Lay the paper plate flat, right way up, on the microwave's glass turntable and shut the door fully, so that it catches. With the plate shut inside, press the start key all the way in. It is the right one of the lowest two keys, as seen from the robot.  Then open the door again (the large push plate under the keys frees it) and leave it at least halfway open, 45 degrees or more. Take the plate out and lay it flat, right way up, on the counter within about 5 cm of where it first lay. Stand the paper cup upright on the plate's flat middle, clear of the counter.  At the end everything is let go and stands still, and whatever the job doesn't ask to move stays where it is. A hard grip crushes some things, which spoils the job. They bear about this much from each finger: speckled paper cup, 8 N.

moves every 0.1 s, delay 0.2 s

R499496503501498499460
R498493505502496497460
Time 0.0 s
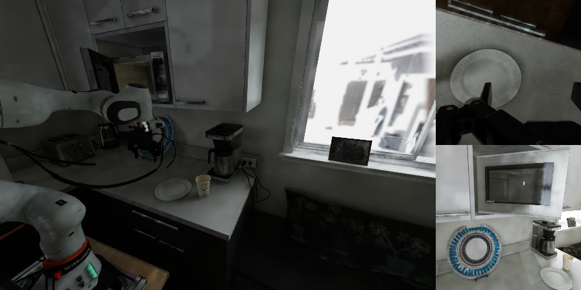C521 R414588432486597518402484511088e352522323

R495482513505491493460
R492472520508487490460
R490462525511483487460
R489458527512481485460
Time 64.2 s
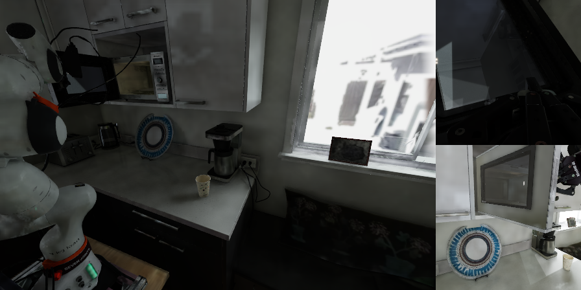C521 R310499479461546579521589459000e387521334

R526501515498510500519
R534501521498514499510
R538501523498516499500
R539501525498517498500
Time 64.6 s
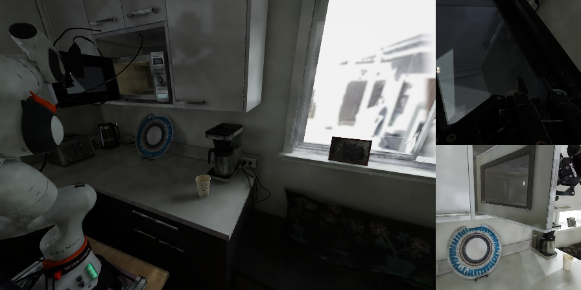C521 R315499482465547581518589457021e385520334

R540501525498517498500
R541501526498517499500
R531500519498513499500
R530501520498512499500
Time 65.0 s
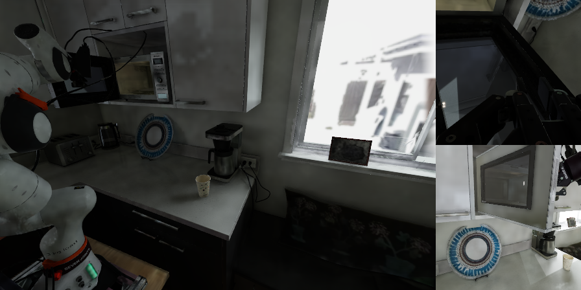C521 R327499490479547586510588454022e379519334

R531501523498513499500
R535501527497514499500
R526501521498511498500
R525501524498510498500
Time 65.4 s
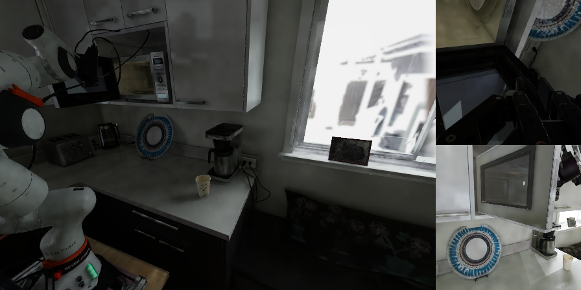C521 R337500497490548587504588452022e374517337

R525502527498511499500
R530503532497512499500
R523502525498509499500
R521502528498508499500
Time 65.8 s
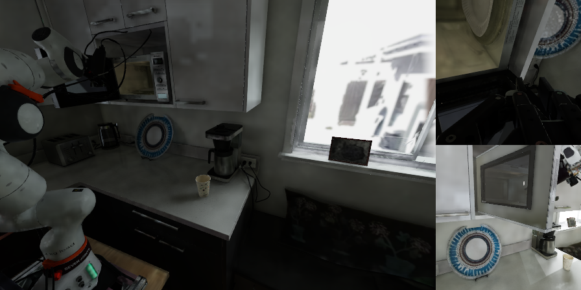C521 R345501504500549587498587451022e370515342

R521502531498508499500
R524503536498509499500
R519502529498507499500
R518503532498507499500
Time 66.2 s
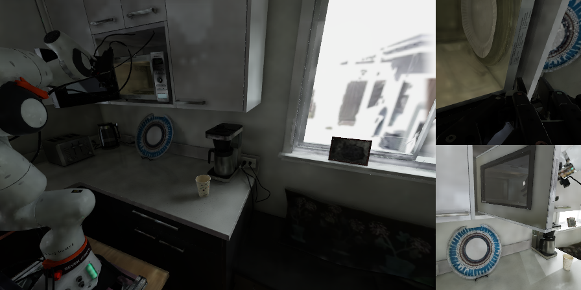C521 R352502513507551586494586450022e367513349

R518503535498506499500
R521503539498507499500
R518502532498506499500
R518503534498506499500
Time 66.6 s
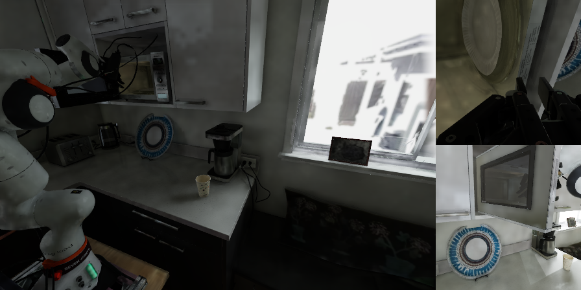C521 R358504523513552585490585449022e365512358

R517502533498506498500
R517501532498505498500
R516500529498505499500
R513500525499504499500
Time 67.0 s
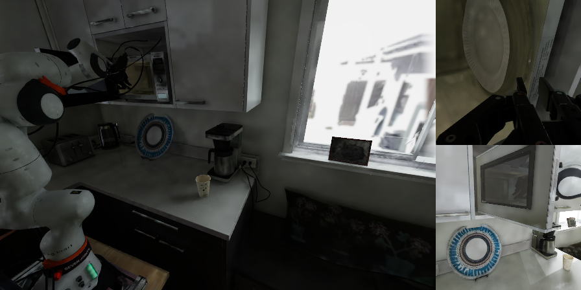C521 R363506533517553583488585448022e363512368

R510499520499504499500
R508498515499503499500
R507497512
R506497509
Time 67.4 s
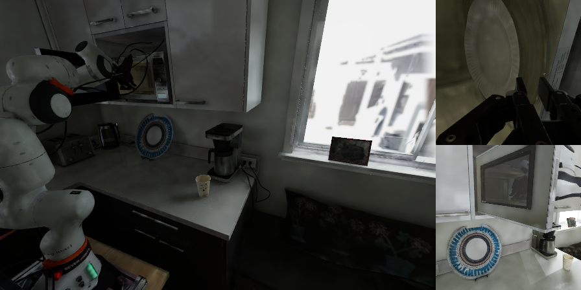C521 R366508540521554582486584448022e362513376

R506498508499502499500
R505499508
R505499508
R504499506
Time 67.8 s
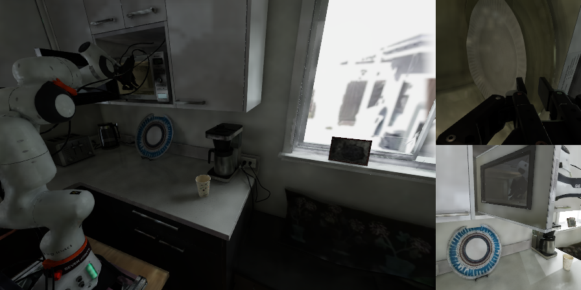C521 R368508544522554581485584448022e361514380

R503498503
R501498501
R500498499
R500498498
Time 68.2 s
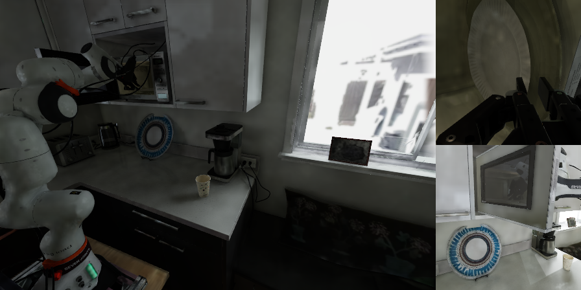C521 R369508546523554581485584449022e361514382

R500498498
R499498498
R498499499
R498500499
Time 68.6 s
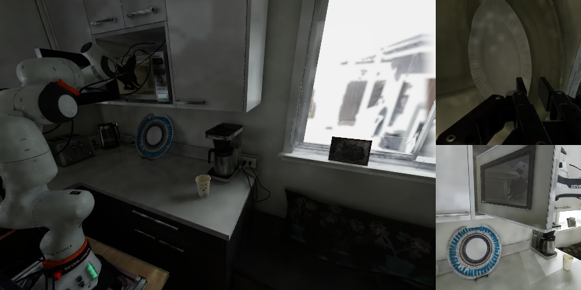C521 R370508546523554581485584448022e361514382

R498501500
hold
hold
hold
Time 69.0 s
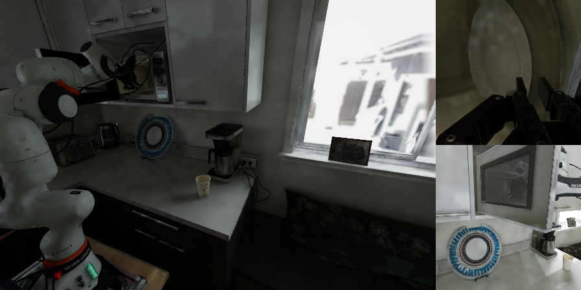C521 R369507545523554581485584448022e361514382

R500501501
R499501502
R499503504
R499504506
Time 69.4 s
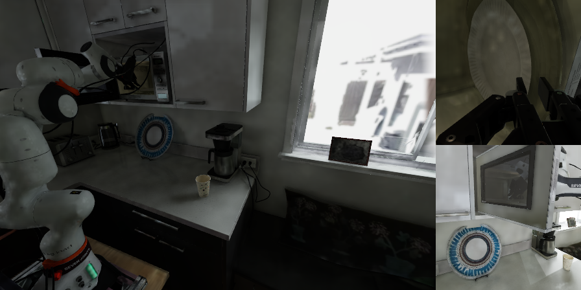C521 R369508545523554581485584448022e361514382

R499504506
R499504507
R499504508
R498503508
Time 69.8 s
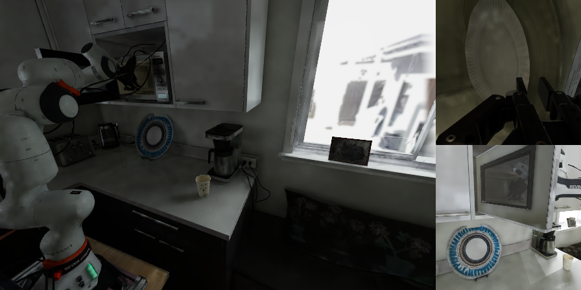C521 R369509546523555580485584447022e361515383

R498503509
R498503510
R499502509501501501500
R499503508
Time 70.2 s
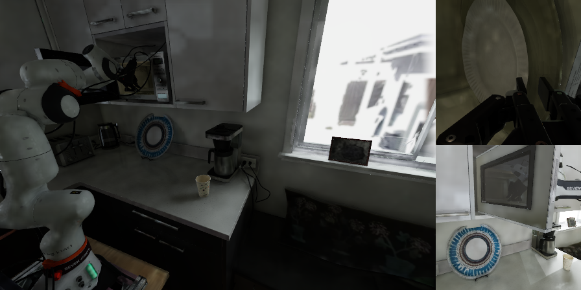C521 R369511548523556580486583446022e361515385

R500504507
R501505506
R501505506
R501507506
